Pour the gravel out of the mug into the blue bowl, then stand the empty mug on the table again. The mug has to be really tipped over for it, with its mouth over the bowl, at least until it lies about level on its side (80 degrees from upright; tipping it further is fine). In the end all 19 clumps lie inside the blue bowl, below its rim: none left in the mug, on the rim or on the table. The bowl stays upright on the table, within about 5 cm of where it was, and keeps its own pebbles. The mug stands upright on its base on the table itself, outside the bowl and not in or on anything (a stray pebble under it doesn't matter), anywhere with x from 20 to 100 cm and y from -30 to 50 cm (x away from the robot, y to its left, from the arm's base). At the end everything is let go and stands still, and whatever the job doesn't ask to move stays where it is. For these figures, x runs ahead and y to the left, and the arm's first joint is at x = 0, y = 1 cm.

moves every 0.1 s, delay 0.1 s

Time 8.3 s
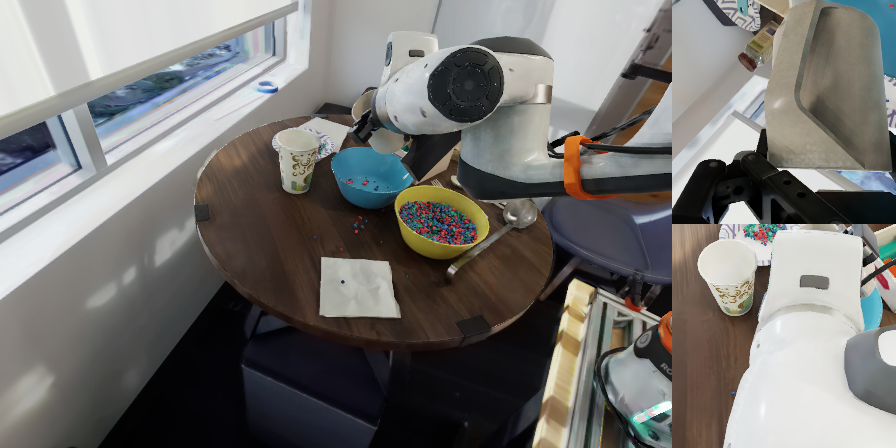C540 R529575416490549587435563457079e613507284

hold
hold
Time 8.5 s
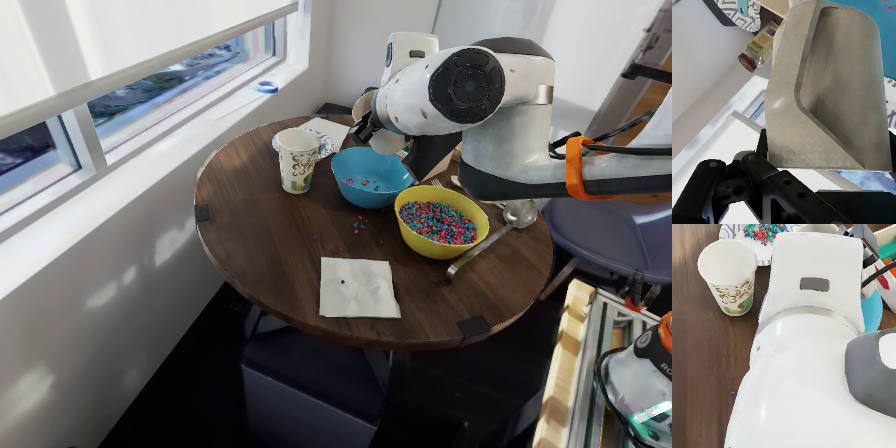C540 R530575416490549587436563457079e613507284

hold
hold
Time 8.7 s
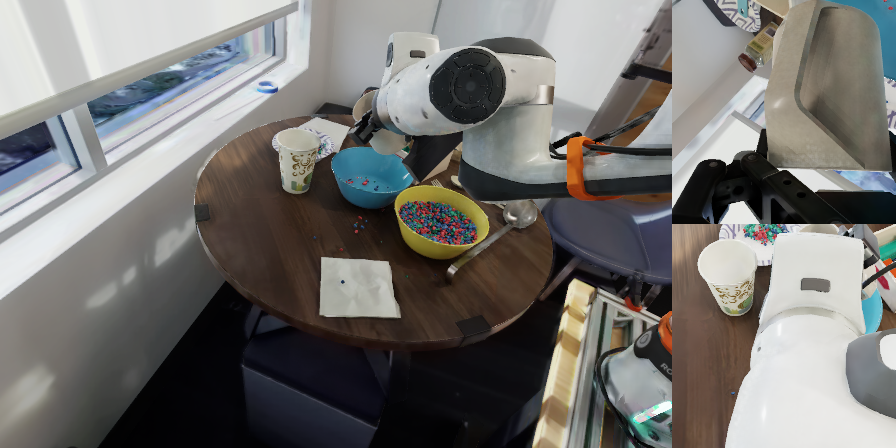C540 R530575416490549587435563457079e613507284

R504503504500499494490
R509505507501498489490
R516508512502497480490
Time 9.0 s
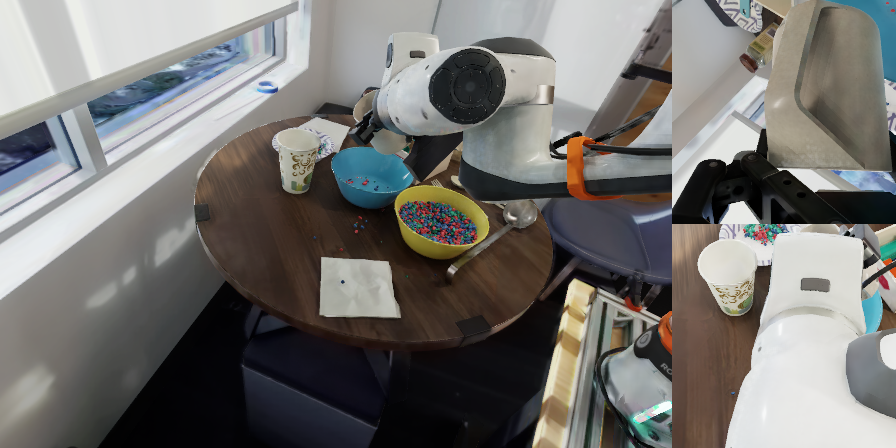C540 R530575416491549587438565457079e613506284

R520510516503496473490
R519512517503496468490
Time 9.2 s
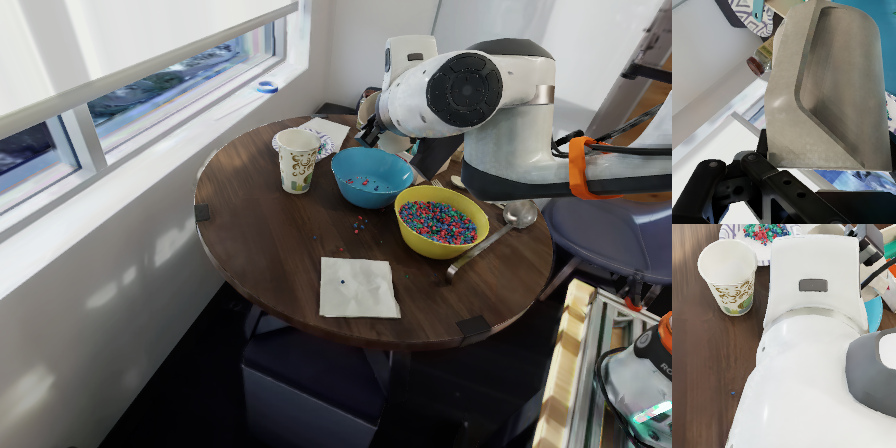C540 R533576418495548588446572458079e613506284

R516514516502496465490
R510514513501496464490
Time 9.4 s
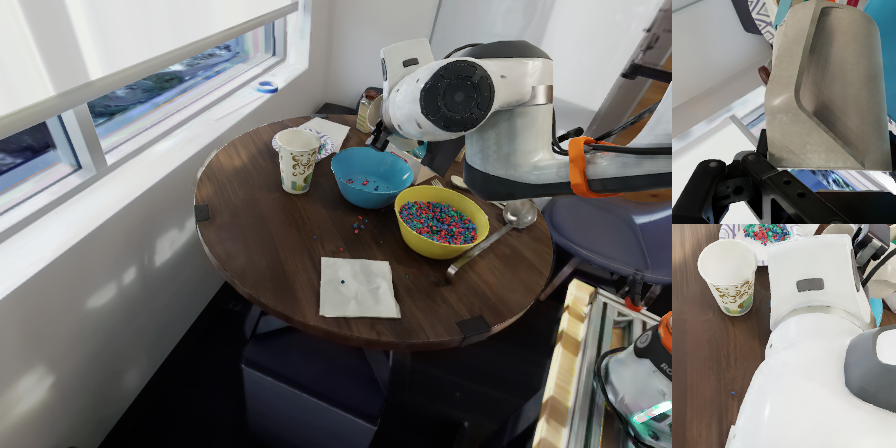C540 R538578420502546589460581458079e613506286

R504512511500496463490
R499511508498496463490
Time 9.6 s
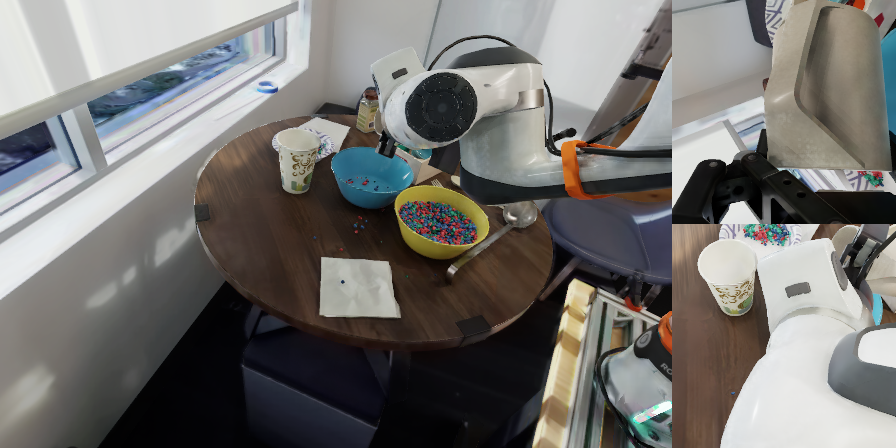C540 R541580422509544589477588459079e611505287

R496510506496496463490
R494510504494496463490
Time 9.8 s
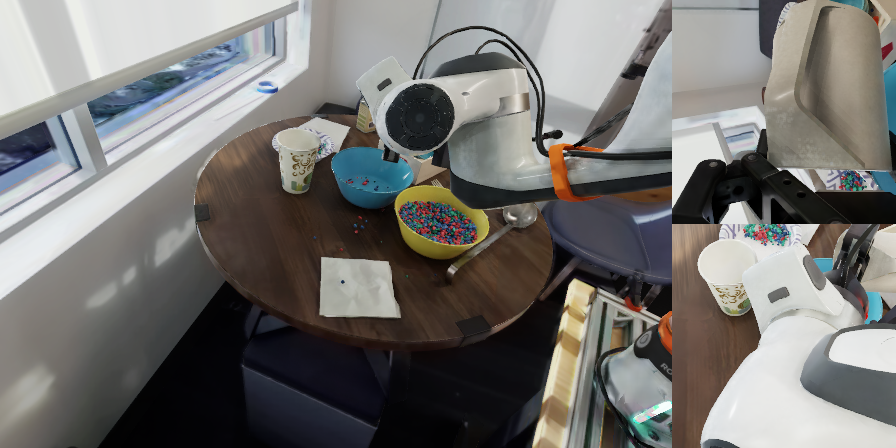C540 R543581422516542589496591458079e610505290

R493510504493497464490
R493511504492498464490
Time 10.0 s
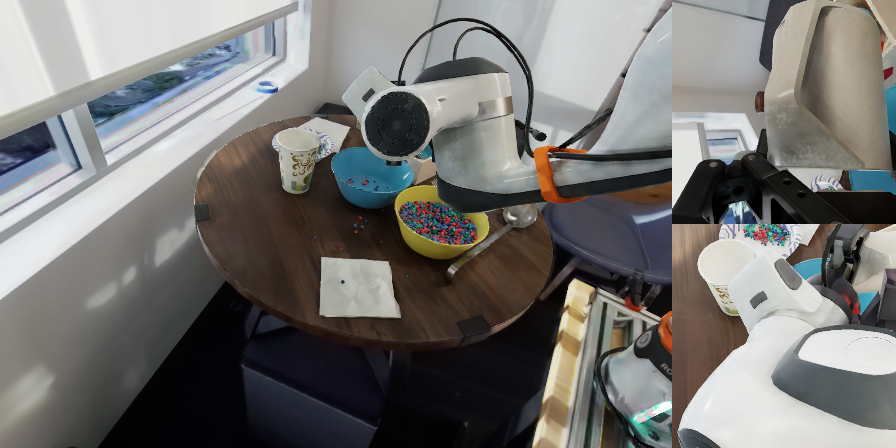C540 R543583423523540589514589456079e608505292

R493512503490498464490
R493513503489499465490
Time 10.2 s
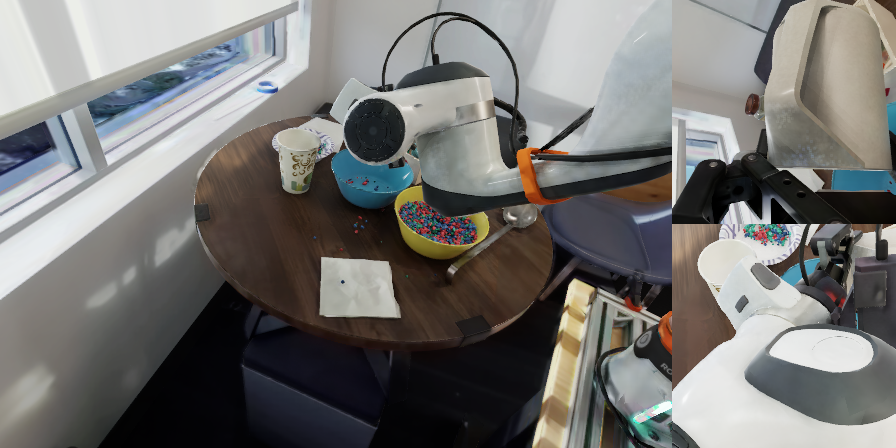C540 R543584423530538588532583454079e605506295

R494514502487500465490
R494515501485501466490
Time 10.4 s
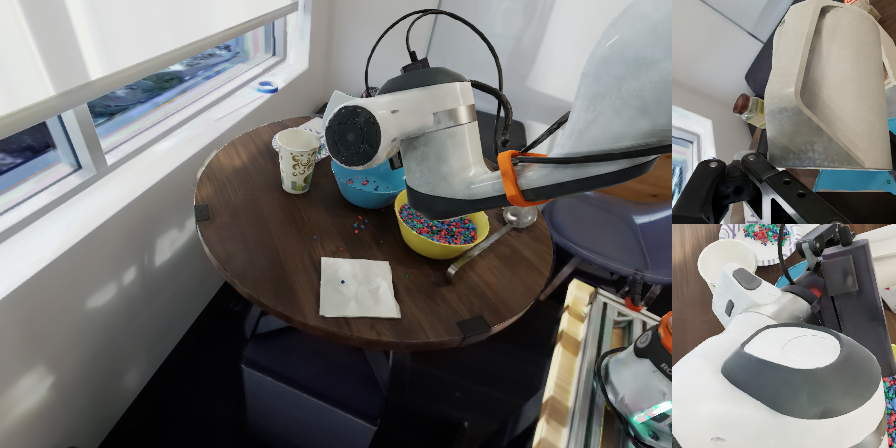C540 R543585423536535586548573451079e602507298

R493516501484501466490
R493516502484502467490
